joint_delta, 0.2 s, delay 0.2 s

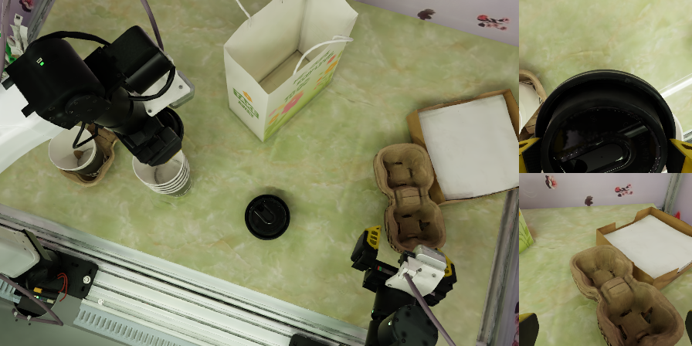R joints -4 19 21 -23 0 0, 240 -320 185, 93 -6 -35, -7 -100 0, 92. L joints -33 97 105 -87 0 -1, 282 126 230, 16 -10 -98, -51 -86 0, 75. Camera 116 -116 888, 22 8 -97, 31 -95 -1

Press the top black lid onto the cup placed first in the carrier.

R500500500500500500501 L596452470492501501499
